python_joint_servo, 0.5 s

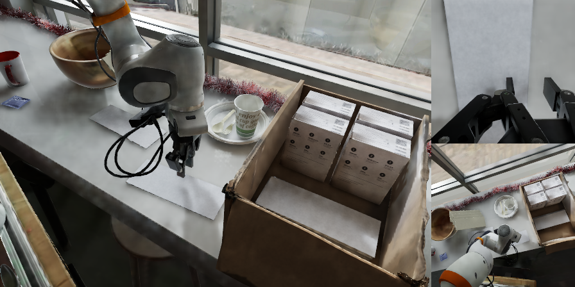R joints 4 29 -15 -138 15 164 47, 447 -112 29, -7 -2 -100, 93 35 -7, 40. Camera 134 -542 603, 52 53 -68, 73 -69 2
arm.servo_j([0.074, 0.498, -0.256, -2.415, 0.270, 2.855, 0.817])
arm.gripper.move(0.040)

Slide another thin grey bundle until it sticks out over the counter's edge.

arm.servo_j([0.045, 0.551, -0.223, -2.396, 0.285, 2.890, 0.804])
